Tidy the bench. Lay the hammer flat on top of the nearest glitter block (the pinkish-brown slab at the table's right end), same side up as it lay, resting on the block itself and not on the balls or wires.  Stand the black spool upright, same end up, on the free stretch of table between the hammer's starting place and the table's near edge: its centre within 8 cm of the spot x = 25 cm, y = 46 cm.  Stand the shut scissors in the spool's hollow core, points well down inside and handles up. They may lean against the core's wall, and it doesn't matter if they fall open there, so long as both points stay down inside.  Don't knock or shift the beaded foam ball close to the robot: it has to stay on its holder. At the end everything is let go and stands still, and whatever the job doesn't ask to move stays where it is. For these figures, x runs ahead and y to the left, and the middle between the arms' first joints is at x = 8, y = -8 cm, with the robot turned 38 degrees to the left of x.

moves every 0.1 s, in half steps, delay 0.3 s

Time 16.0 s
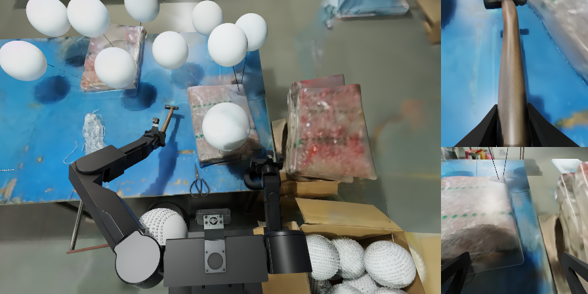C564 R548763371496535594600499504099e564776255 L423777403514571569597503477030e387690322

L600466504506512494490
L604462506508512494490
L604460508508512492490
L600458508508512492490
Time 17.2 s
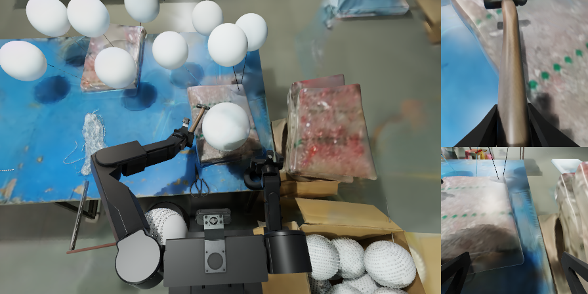C564 R548763371496535594600499504099e564776255 L458773402525568569594501465030e400692330

L539464510506506494490
L539464510506506494490
L537464512508504494490
L533464512508504494490
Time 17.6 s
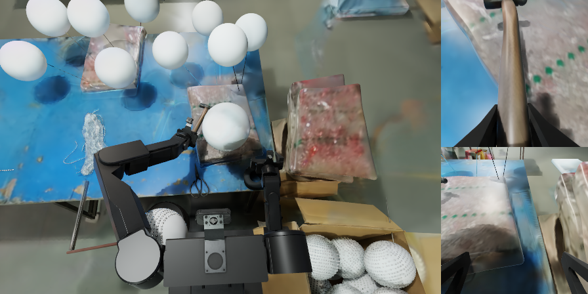C564 R548763371496535594600499504099e564776255 L461772402526568568593501464030e402693331

L529464512506504494490
L522466509506502496490
L521466511506502496490
L523466511506504494490
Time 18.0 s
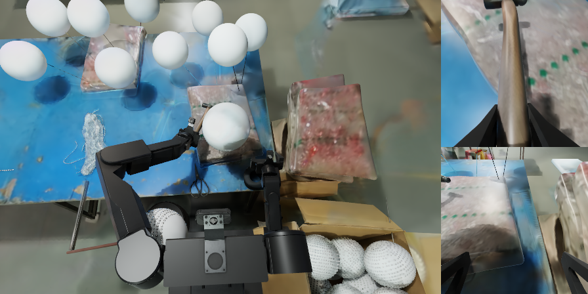C564 R548763371496535594600499504099e564776255 L463772402527568569593500463030e403693332

L523466511506504494490
L517470511506502496490
L512478509
L506492502
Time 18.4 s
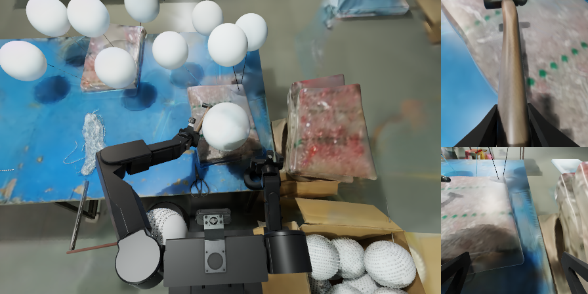C564 R548763371496535594600499504099e564776255 L464771402527567569593500463030e403692332

hold
hold
hold
L508520496496500502490e516502507
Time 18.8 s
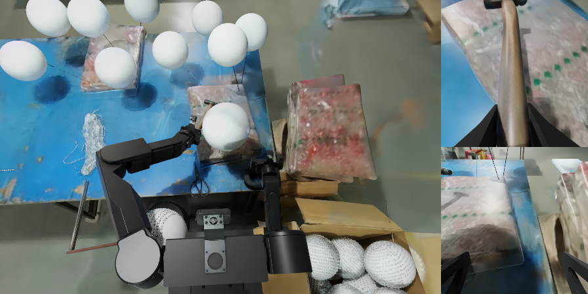C564 R548763371496535594600499504099e564776255 L466767404529565570593500462030e406691333

L531564492490502501490e555506523
L553610487484502505490e606512542
L553626491485502513490e638516544
L536602504493500516490e628516533
L507558520501498514490e587510517
L485538511497498512490e540508506
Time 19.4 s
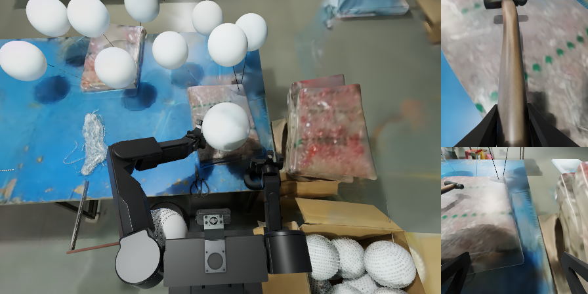C564 R548763371496535594600499504099e564776255 L477783399531572563592494461030e417692337

L472532498496496508490
L472530492496496506490
L474530493496498506490
L475530491494498506490
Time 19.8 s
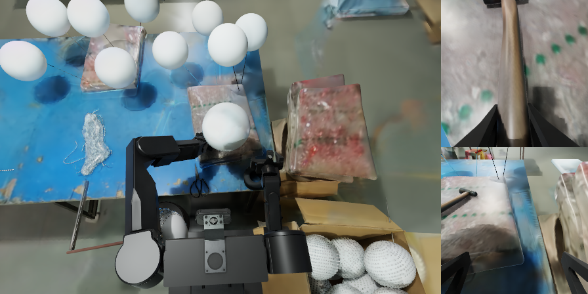C564 R548763371496535594600499504099e564776255 L482786403529570565592498461030e431693341

L472530492496496506490
L476524495496496506490
L480524493496498504490
L486520493
L494512494
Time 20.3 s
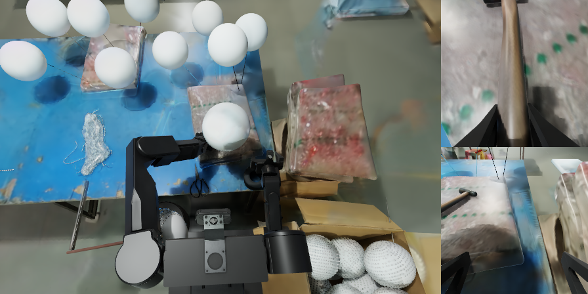C564 R548763371496535594600499504099e564776255 L481787404529570565592499461030e431693341

L498506496
hold
hold
L500500498500500500531
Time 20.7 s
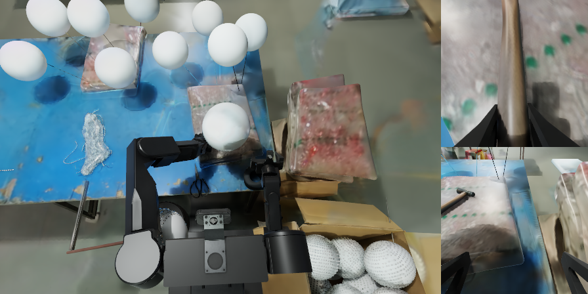C564 R548763371496535594600499504099e564776255 L480789403528571564592499461030e431694341

L500500498500500500531
L500500498500500500528
L506498498500502498509
L508498496
L506498498
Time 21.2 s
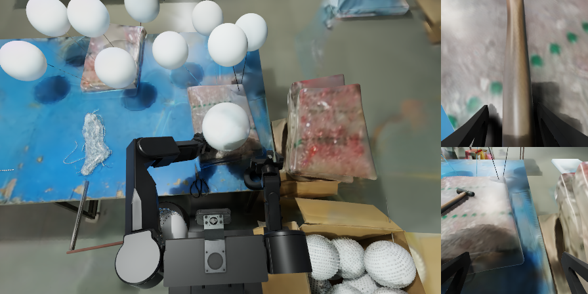C564 R548763371496535594600499504099e564776255 L478790403526572565593501463058e431694341

L506498498
L496472494
L487446487
L467428484
L442416499e407454479
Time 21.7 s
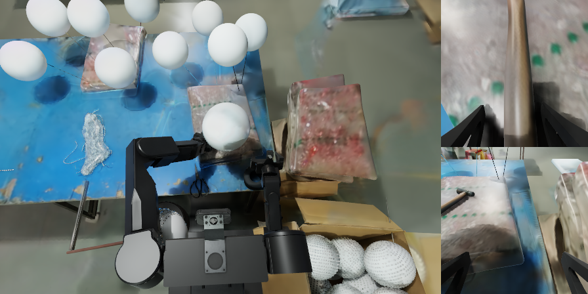C564 R548763371496535594600499504099e564776255 L478789402526572564592500462059e429692340

L422436500e393476472
L428454492500494492500
L435468486
L438462490
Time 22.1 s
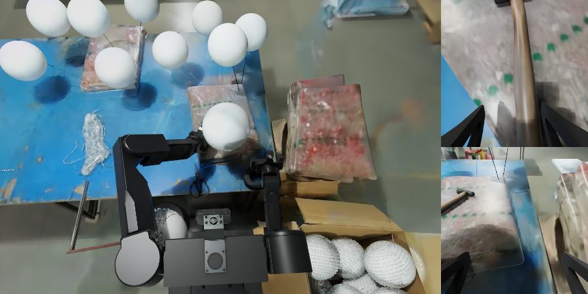C564 R548763371496535594600499504099e564776255 L469777400527572564592500461059e419685338

L426454498e416488459
L418460497e409500451
L422464492500494494500
L431470488
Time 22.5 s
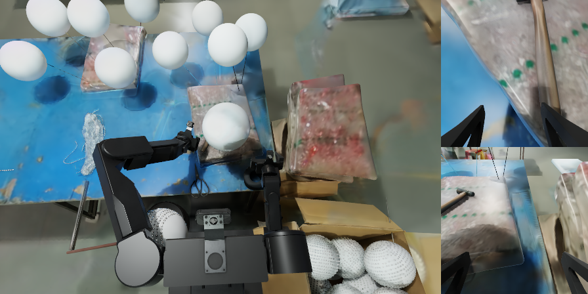C564 R548763371496535594600499504099e564776255 L457773396527573563591502459059e404683332

L436462490502502498500e433494450
L424458496502506502500e427494442
L418458495500504498500
L420468491500506502500
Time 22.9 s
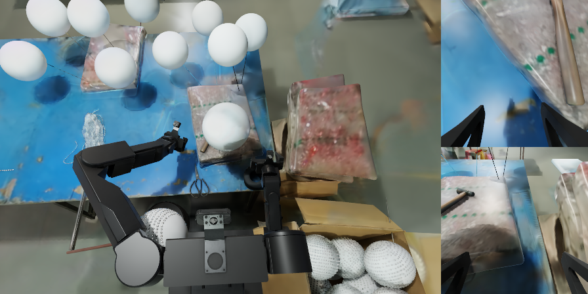C564 R548763371496535594600499504099e564776255 L443770393527574562591501459059e390682323

L422462498502506502505
L414460501502504504505e445496441
L402466500502502506500e444504437
L406466501502500498500
